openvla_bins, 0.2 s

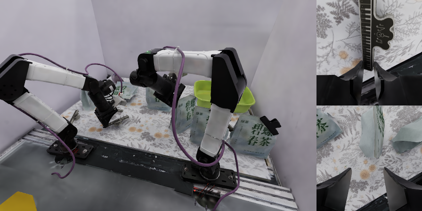R 56 -18 674, 53 22 82, 67 49 -56, 56. L -273 96 797, 21 72 66, 59 45 -68, 19. Camera 576, -1 -82 -57

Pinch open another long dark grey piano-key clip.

113 120 114 128 99 132 151 174 102 118 132 149 88 0
